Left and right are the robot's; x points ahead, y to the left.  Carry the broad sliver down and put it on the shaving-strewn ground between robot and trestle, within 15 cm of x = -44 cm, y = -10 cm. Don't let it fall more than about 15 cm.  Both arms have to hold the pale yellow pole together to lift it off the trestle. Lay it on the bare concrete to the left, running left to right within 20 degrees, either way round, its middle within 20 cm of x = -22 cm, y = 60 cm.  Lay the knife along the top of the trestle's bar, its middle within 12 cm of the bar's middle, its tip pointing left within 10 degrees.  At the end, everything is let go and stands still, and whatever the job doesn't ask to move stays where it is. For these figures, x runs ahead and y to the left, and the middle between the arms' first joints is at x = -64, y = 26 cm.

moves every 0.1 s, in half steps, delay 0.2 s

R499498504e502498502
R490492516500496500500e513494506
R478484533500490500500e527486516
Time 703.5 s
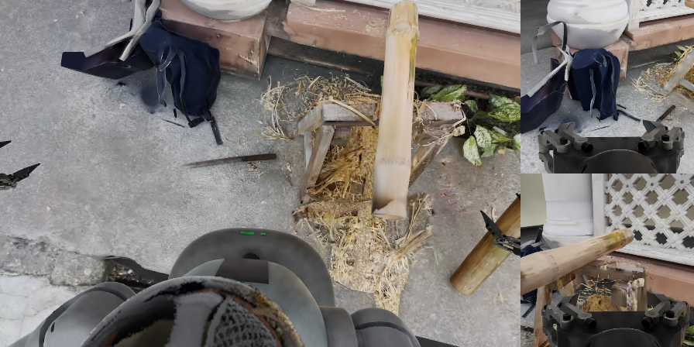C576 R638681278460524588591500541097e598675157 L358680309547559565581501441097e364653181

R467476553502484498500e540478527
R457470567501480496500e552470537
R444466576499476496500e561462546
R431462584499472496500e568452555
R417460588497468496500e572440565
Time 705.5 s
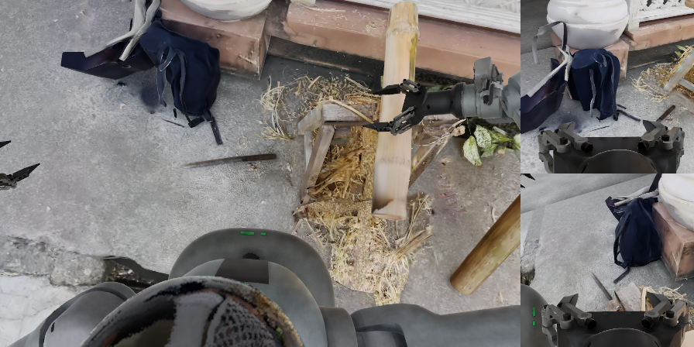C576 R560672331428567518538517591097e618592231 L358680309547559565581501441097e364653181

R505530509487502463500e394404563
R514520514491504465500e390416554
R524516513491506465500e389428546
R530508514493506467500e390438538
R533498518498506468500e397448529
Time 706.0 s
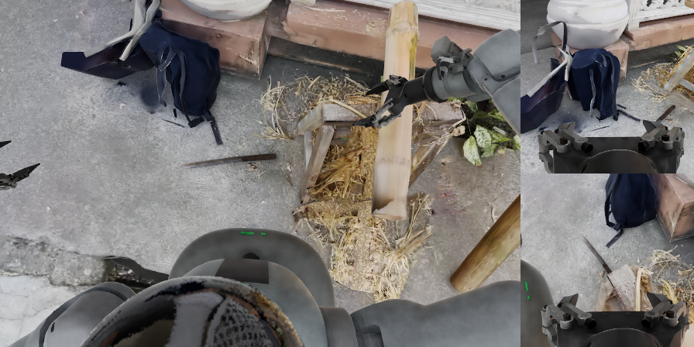C576 R560679334450586511545515588097e594570246 L358680309547559565581501441097e364653181

R533494520500506470500e404458521
R531488518502506473500e413466516
R528486514503506477500e425474511
R522488511501504482500e440482506
R517492508502502488500e456490506
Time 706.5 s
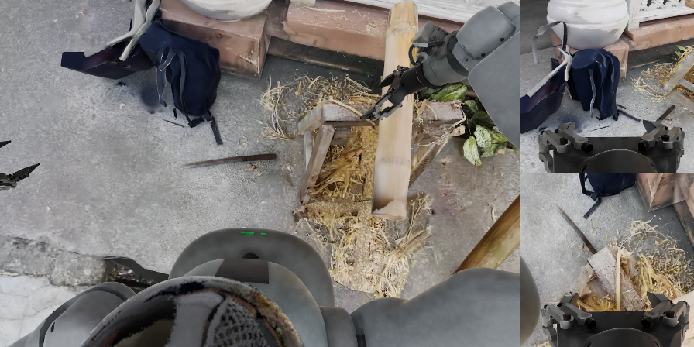C576 R567677338470595513552505585097e574560252 L358680309547559565581501441097e364653181

R511494507501502492500e474494504
R506496503e490498499
hold
hold
hold
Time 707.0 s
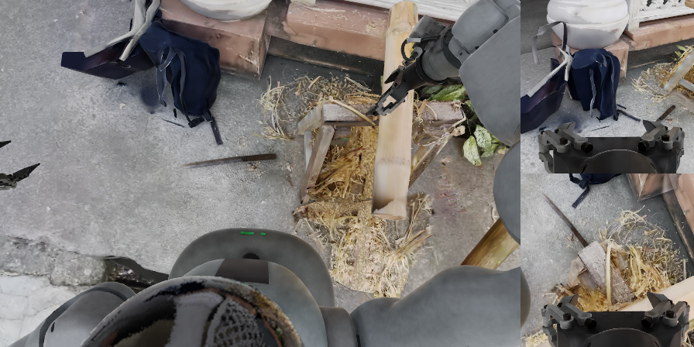C576 R570676339478597514554500584097e565558253 L358680309547559565581501441097e364653181

hold
R489526506500500500460
R477554509500500500460
R476554503498500500460e532520516
R477552505500500502460e542524514
R469558512503500504467
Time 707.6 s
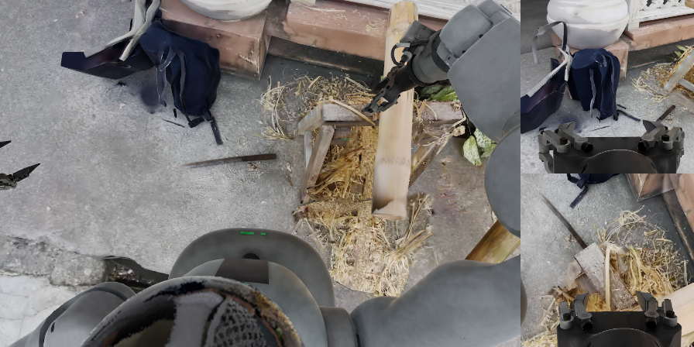C576 R568682340479597514554500584062e566560256 L358680309547559565581501441097e364653181

R476546501498500502480
R484534500498500500493e524520513
R491534507e532522512
R489534506
R492526503
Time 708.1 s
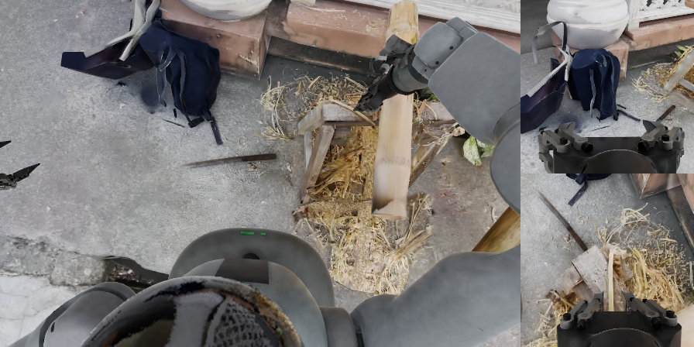C576 R563694342479597514554500584025e572565260 L358680309547559565581501441097e364653181

R495520505
R494520503e521516505
R496510503500500502476e522512501
R498506502500500502476
R500504502500500500485
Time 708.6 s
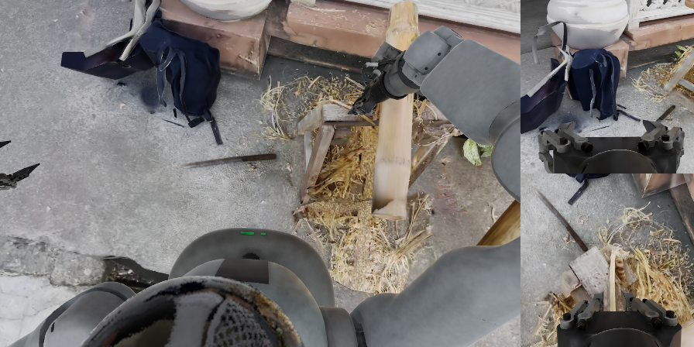C576 R562698343479597514554500584020e575568262 L358680309547559565581501441097e364653181

R500502502502500500495
R500502502502500500495
R500502502500500500495
R489468508
R478436515
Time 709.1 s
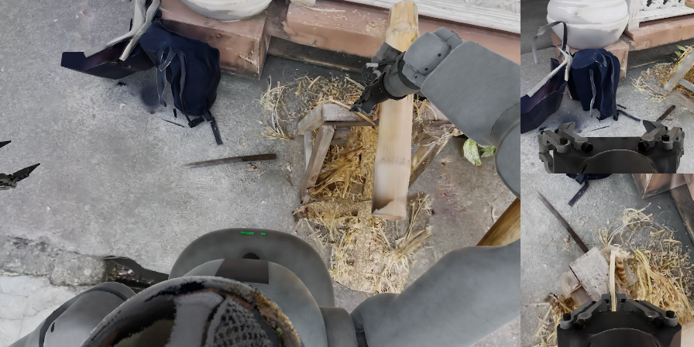C576 R561699343478597514554500584006e576568262 L358680309547559565581501441097e364653181

R478404517507500505495
R487396510510500511495e523470444
R507398493513500518495e552476424
R518402483515500524495
R527412476516502526495
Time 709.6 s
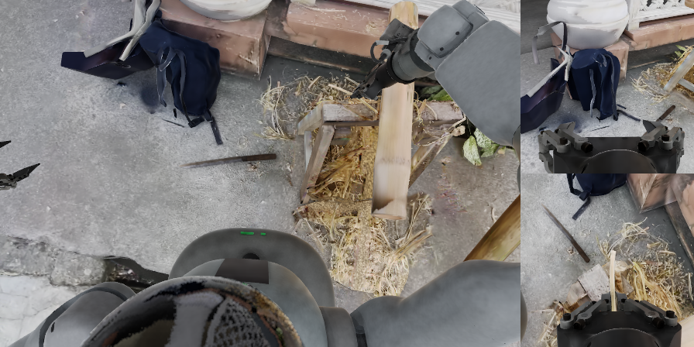C576 R558680345473595517554500584006e577563254 L358680309547559565581501441097e364653181

R529424474514502524495
R518458481508502515495
R507488493
R499502496
hold
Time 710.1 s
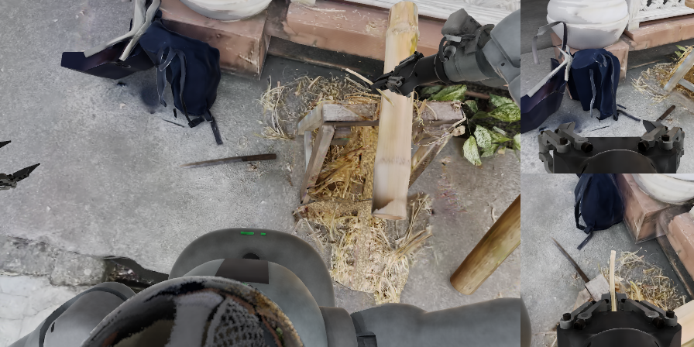C576 R563663341458586527554500584006e590561237 L358680309547559565581501441097e364654181

hold
R526498482496508499495 L524504497506508503500
R552498467492514497495 L546510494513516504500
R552498467492514497495 L548510493513514504500e509492479
R554502466490514499495 L550510493513516504500e509484477
R557500460490516499495 L557514488513520506500
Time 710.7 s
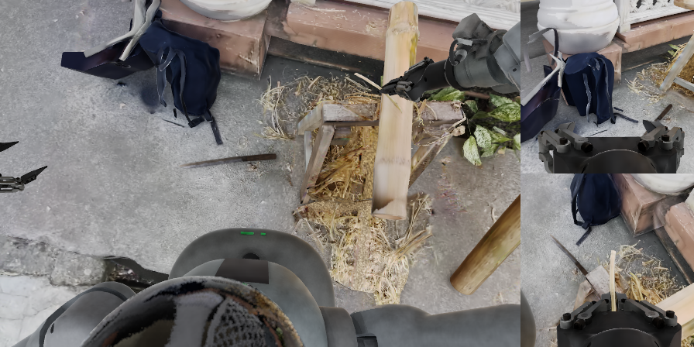C576 R569663337461588527559502581006e590560234 L363681308550556566577506436097e365655179

R565500461490518497495 L561514489515520506500
R563500459490518497495 L561512491517518506500
R563500459490518497495 L563512491517520508500e509492481
R561500459490518497495 L563512491515520506500e506482483
R561504457488518498495 L563516489513520506500
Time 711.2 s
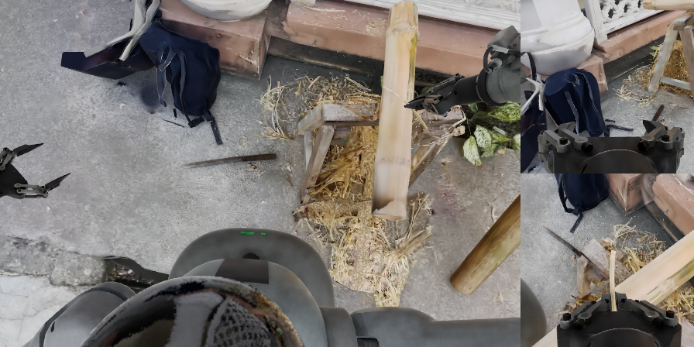C576 R583663327466591524570508571006e591559228 L377684306558550565565520426097e368655175

R560508453488520498495 L563516489515520506500
R558508454488520498495e479486497 L561512489517518506500
R551514448486518498495e475484506 L561510491517518506500e505498491
R553522446483518496495 L563512491517520506500e499494496
R549524447484518498495 L563514489515520506500
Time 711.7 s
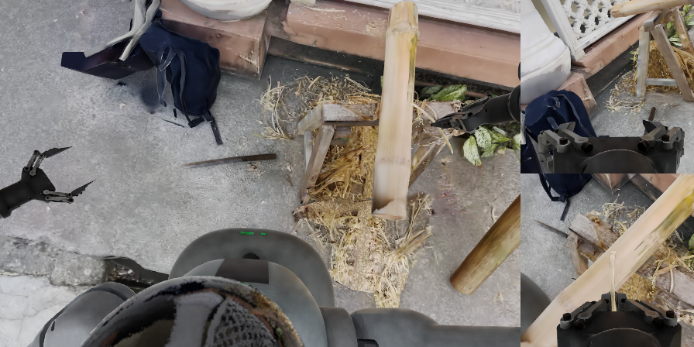C576 R599665315471594519582514556006e589557225 L394687303566544561548537421097e370655172

R539530444484518498495 L563512491515520506500
R532536441483518496495e471488524 L564508493515520506500
R528540442481516497495e465488535 L564508493515520506500
R526544440479514497495 L566508495517520506500
R514546441482514499495 L570506496517520506500
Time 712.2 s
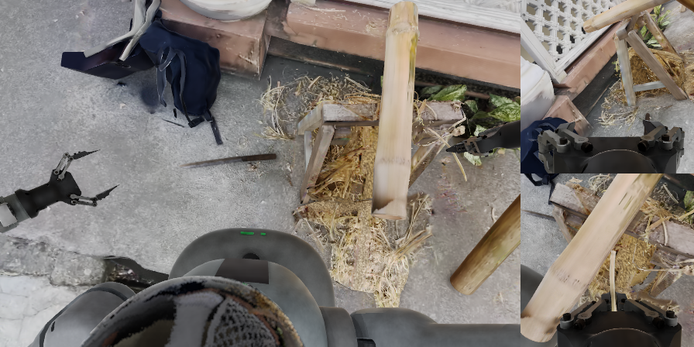C576 R607672303475596511589518542006e586556227 L408690301573541555533549419097e370656172

R508548442482514499495e475498538 L570504498517520506500
R502552443482512499495e469500551 L571502500517520506500
R502554443481510497495 L573502502517522506500
R496552446482510499495 L573500502515522506500
R491554449482510501495e483512551 L573498504515520506500e498536531
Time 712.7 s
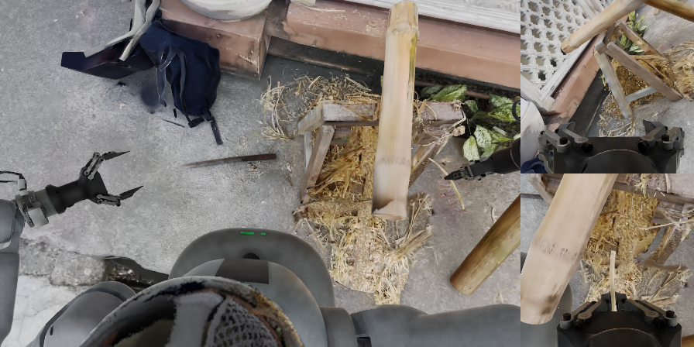C576 R610684289477597498593522528006e581556236 L424692301580538547516562423097e370661175

R487556451484510500495e478514558 L575498504517520506500e500542532
R489556449484508498495 L576496506517520504500
R487556451484508498495 L574494508515518504500
R487558453486508500495 L574494510515518506500
R486560458488508500495e497528551 L574494508515518506500
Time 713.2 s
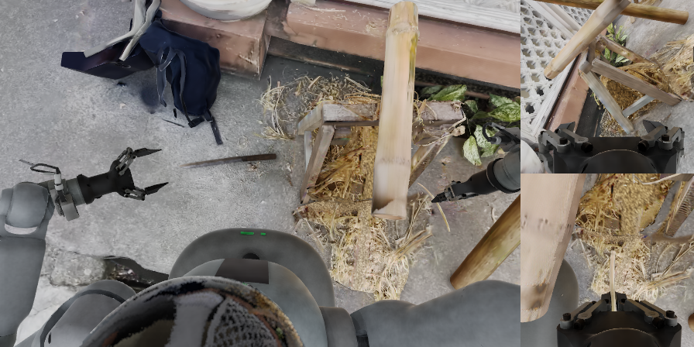C576 R608698277477596487595525517006e579559247 L442693303585536538500573432097e368667184

R484562460490508499495e494532555 L572492510515518504500e490522556
R490562457488506498495 L572490512515518504500e488520562
R491560461490508499495 L571490514515518504500
R487564467494508501495 L571490514513518504500
R487568467496508501495e515540536 L569490517511516505500
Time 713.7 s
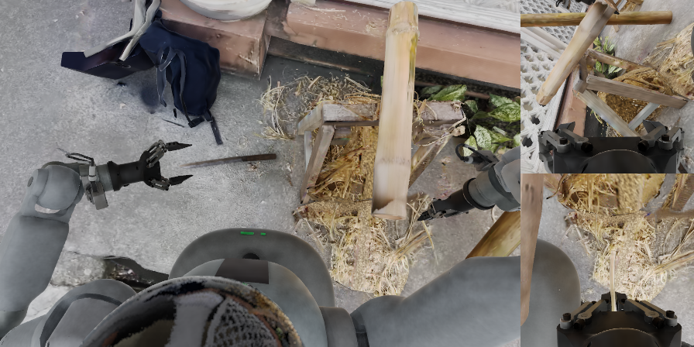C576 R606713268477595479597525508006e579566257 L460691306588536530486581443097e364671199

R486568470496508499495e511542539 L567490517511514505500
R492566469495506497495 L567492517513514504500
R488568475498506498495 L567490519513516504500
R486568476500508500495 L564490521511514505500
R487570480502508500495 L562490526511512505500
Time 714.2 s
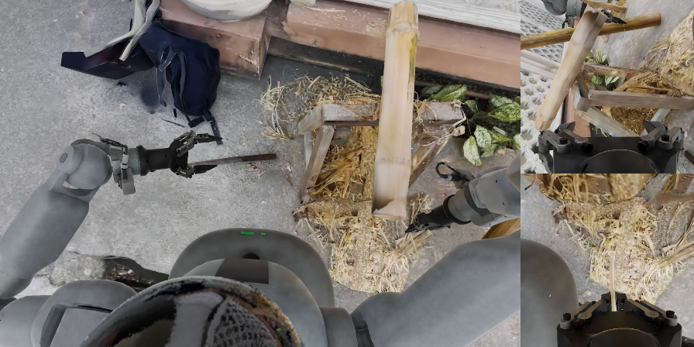C576 R604732260478595478598522500006e585577265 L479688311591537520474586457097e361671221

R490570483504506499495 L566488523511514505500
R490570483504506497495 L564488523511514505500
R490572487506506497495 L564488525511512505500
R488572489508506499495 L564488525511512505500
R490570489508506497495 L564486525510514503500
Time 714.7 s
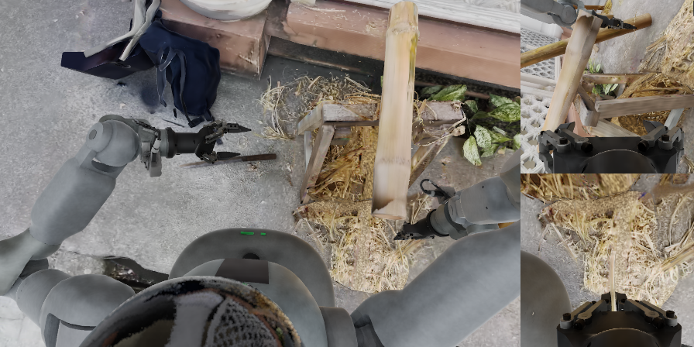C576 R603750257480597483598519495006e594590268 L495685317591540513466589469097e370680241

R495572493508506497495 L564488525510512503500
R493572495510506497495 L566490523511512505500
R495572497510506497495 L565490519511512505500
R493572495510506497495 L565490519509512505500
R495572497510506497495 L567492517508512503500
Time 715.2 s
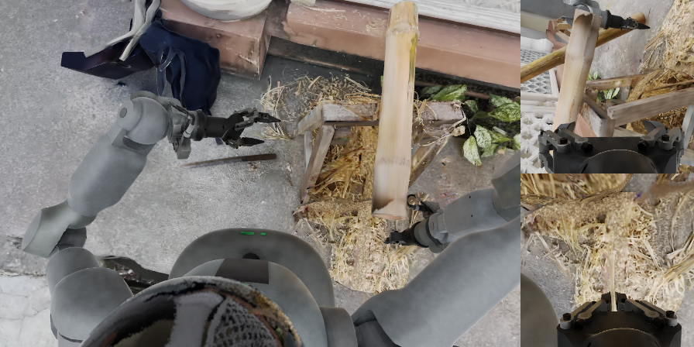C576 R602768255483598492598516492006e602604269 L512682322591542507460590483097e385687259

R493570495510506497495 L567492517508510503500
R496572499510506497495 L567496515506510503500
R495574497510506497495 L568496513506510503500
R498572498511506494495 L566498513506508503500
R496566499510506497495 L568498509506508503500
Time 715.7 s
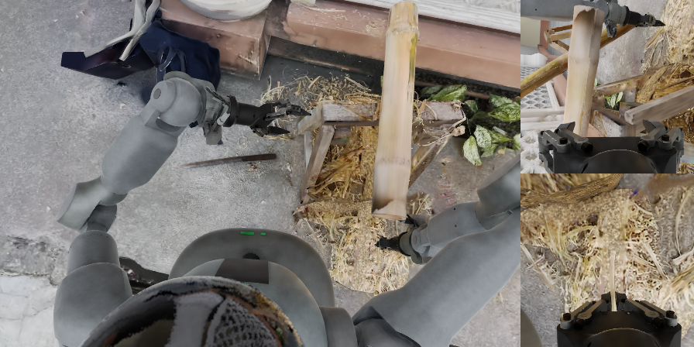C576 R601785253487599501598513489006e608620269 L528680325590544502457590492097e399689272

R494564499510506497495 L572498506506508503500
R498558502510504497495 L569500504506508503500
R496534501 L569502502505506503500e547482536
R501510506 L569502502505504503500e543478534
R501500506 L567502501505506503500
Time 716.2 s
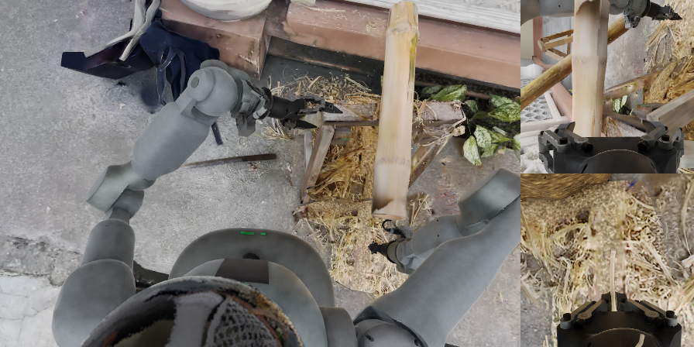C576 R601801252490599509598511485006e610636267 L547679327589546498454589501097e416688282

L564504497
L556504498502502502500
L548504497502502502500e518472526
L538502499e506466527
L521506503
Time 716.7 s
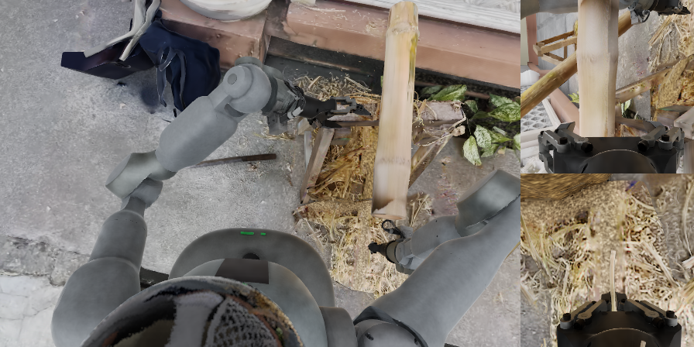C576 R601801253491599509598511485006e610637267 L562680326588547497453588506097e426685288

L518506501500502500500
L520502501e502476516
L518502499e497470521
L512502502502500502500
L510504501
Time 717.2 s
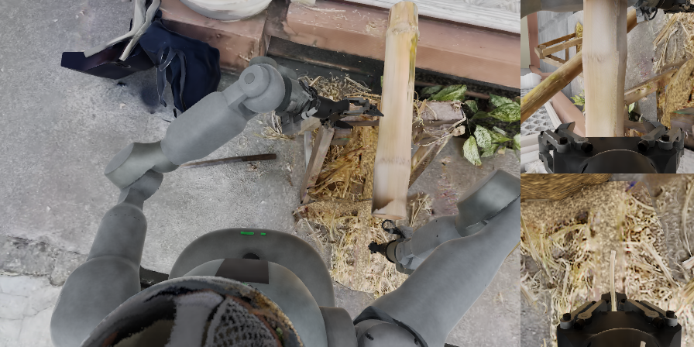C576 R601801253491599509598511485006e610637267 L568680326588547496453588507097e427679292

L512502500
Re507498491 L512502500e498476514
Re509498491 L512500500500502502500e497470519
L505502503
R500502500500500500524 L503502504
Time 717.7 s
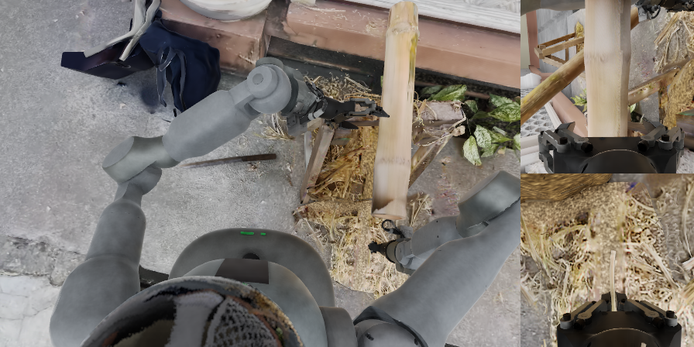C576 R601801253491599510598511485006e611637266 L571680325588548496453588508097e427675295

R500502500500500500524
R500500498500500500519
R501500496498500500506
hold
hold
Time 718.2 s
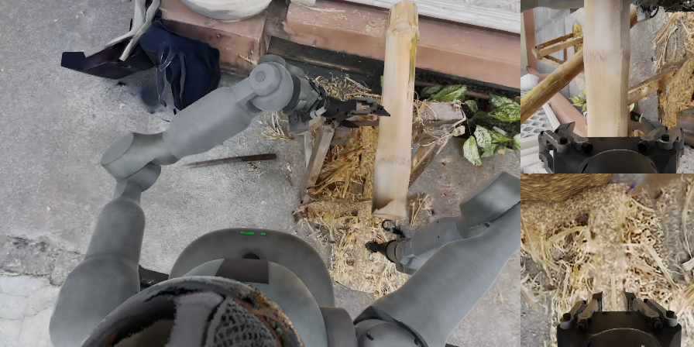C576 R601801253491599510598511485028e611637265 L572680326587548495452587508097e427674296

hold
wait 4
R498460502502502502540
R498420502506502503540
R499394494507504505540
R498390484505504505539
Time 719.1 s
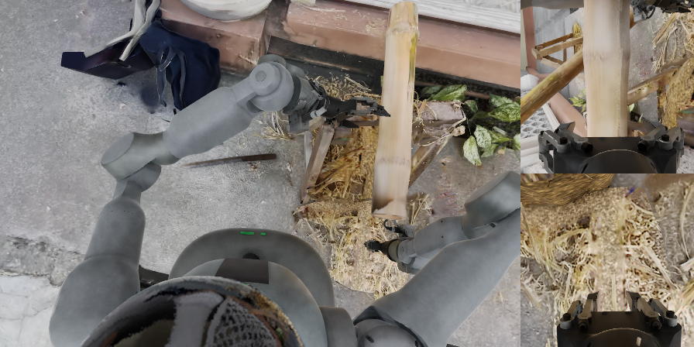C576 R601793256490599513598512485058e612629264 L572680326587548495452587508097e427674296

R498386488505504505527
R498386486505504505515
R502386488506504503500
R502386488506502503500
R503388490505502505500
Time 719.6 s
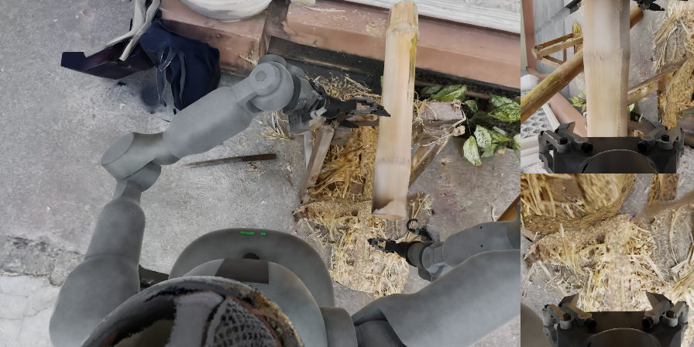C576 R600764256485597520597519483096e611602257 L572680326587548495452587508097e427674296

R505386493507504505500
R510386497509506505500
R510386499511506505500
R512386502511506507500
R511386505513506508500
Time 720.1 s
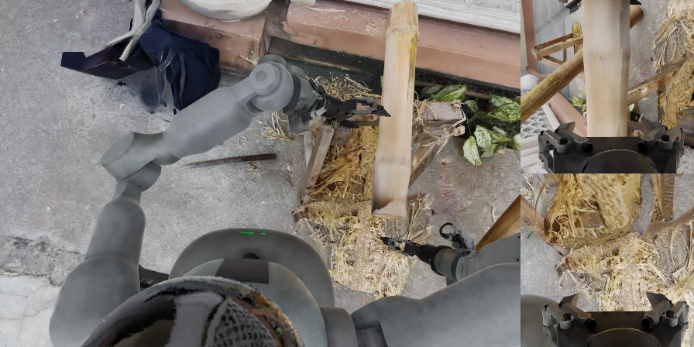C576 R600738256479594528595526483096e601579251 L572680326587548495452587508097e427674296

R516388510515506508500
R516388510516508510500
R516388514518508510500e455444436
R519388518519508509500e456450433
R499392524520508511500
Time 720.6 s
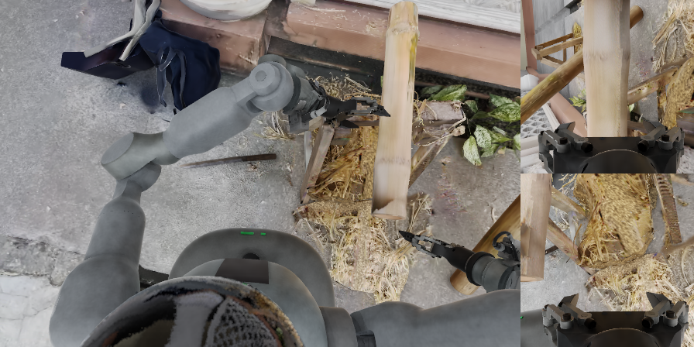C576 R600709260471586542590539483096e587561239 L572680326587548495452587508097e427674296

R484398530519508509500
R457414538518508510500
R441430543513506508500
R446456532509502507500
R464478519
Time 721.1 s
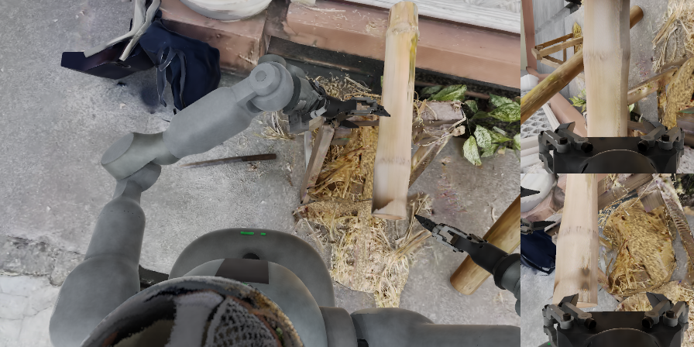C576 R595683268466574558585551485096e575550226 L572680326587548495452587508097e427674296

R477490509502502502500e485492476
R481492509e488492471
R485492508
R487494506502500502500
R489496506
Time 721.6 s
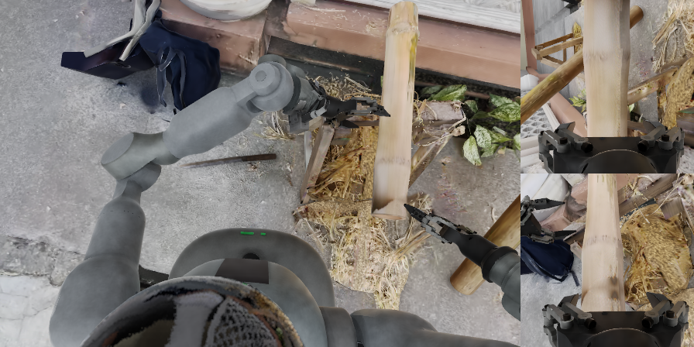C576 R587678273464571561583554486096e568547220 L572680326587548495452587508097e427674296

R487496506
R487494508e494496475
R493496505e500496470
R496498503
hold
